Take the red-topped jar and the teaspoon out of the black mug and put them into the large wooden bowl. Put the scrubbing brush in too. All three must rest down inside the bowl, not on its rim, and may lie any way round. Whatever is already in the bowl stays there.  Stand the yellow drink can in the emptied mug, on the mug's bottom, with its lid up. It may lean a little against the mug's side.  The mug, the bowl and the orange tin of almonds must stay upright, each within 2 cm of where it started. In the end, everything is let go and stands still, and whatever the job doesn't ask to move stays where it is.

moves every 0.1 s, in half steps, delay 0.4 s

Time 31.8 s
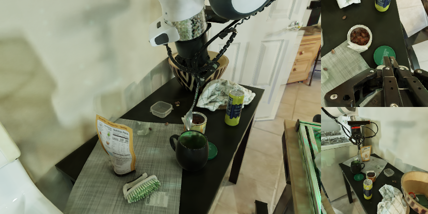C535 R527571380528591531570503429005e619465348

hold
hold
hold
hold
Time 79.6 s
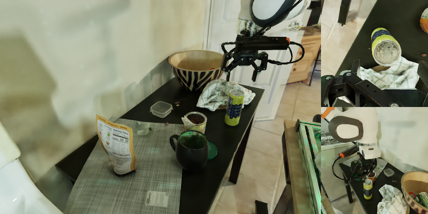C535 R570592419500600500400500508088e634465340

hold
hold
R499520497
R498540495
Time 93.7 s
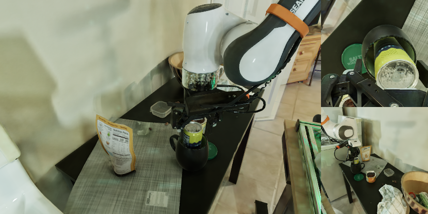C535 R521608364500600501402500481083e610466350

hold
R503486499
R501468498
R501448498
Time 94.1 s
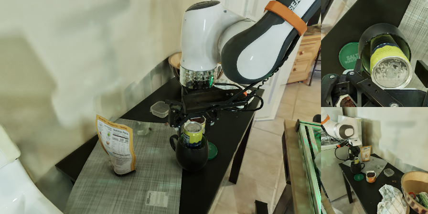C535 R520607365500600501402500481083e610466349

R501434498
R501424496
R504420495
R506424496
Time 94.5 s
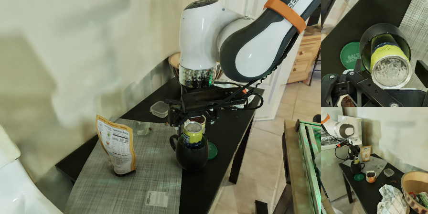C535 R520605365501600501402501482083e611466348

R506432496497496503500
R506454496497496503500
R505474498496496505500
R505488498495496502500
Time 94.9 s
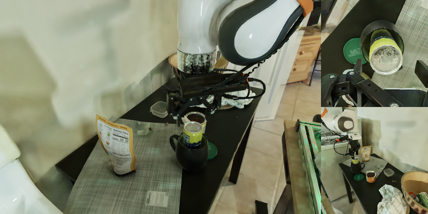C535 R519594365501600502401502483083e617465344

R505496498495496502500
R505500498495496502500
R503498497495496502500
R504498500495496502500
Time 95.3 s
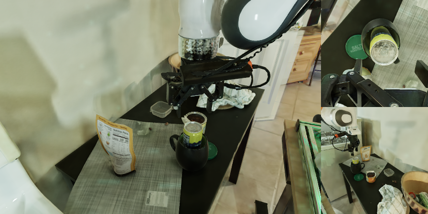C535 R520589365501600503401501483083e621465342

R504500500
R504500500
R505502498
R504502500
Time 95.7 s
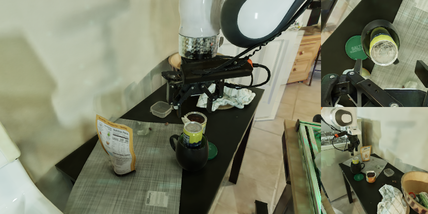C535 R520588364500600501402500482083e622465342

R503500499
hold
hold
hold
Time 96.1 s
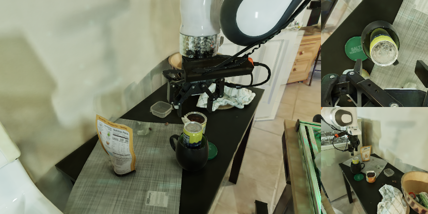C535 R520588364500600500402500481083e622465342

hold
hold
hold
hold
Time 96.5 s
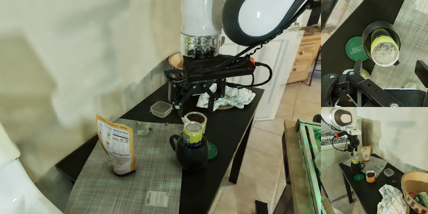C535 R521588364500600500402500481083e623465341

hold
hold
hold
hold
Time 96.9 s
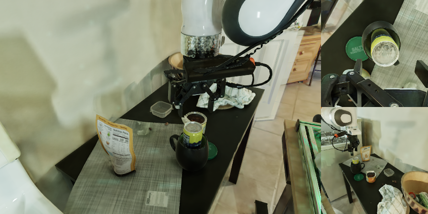C535 R521588364500600500402500481083e623465341

hold
hold
hold
hold
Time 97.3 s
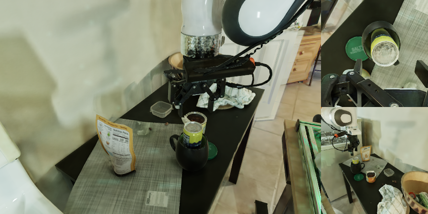C535 R520588364500600500402500481083e623465341

done
